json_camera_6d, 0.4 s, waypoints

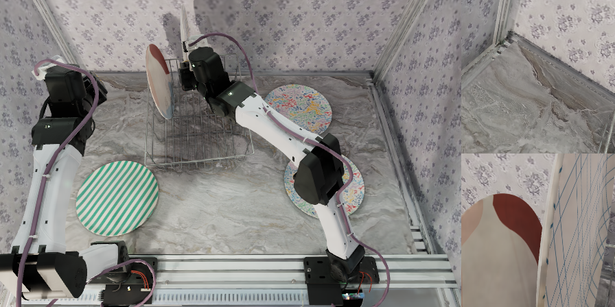R -116 -244 869, -44 -57 69, 90 -31 32, 3. L -367 -159 775, -34 -50 80, 83 -55 1, 52. Camera 931, 0 -51 -86
{"right": {"position": [-0.116, -0.244, 0.869], "rotation": [-0.035, -0.763, -0.646, 0.897, -0.309, 0.316], "gripper": 0.003}, "left": {"position": [-0.367, -0.159, 0.775], "rotation": [-0.435, -0.670, -0.601, 0.834, -0.552, 0.011], "gripper": 0.052}}

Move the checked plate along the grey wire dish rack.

{"right": {"position": [-0.116, -0.226, 0.906], "rotation": [-0.031, -0.816, -0.577, 0.899, -0.275, 0.342], "gripper": 0.000}, "left": {"position": [-0.367, -0.159, 0.775], "rotation": [-0.434, -0.672, -0.600, 0.834, -0.551, 0.013], "gripper": 0.052}}
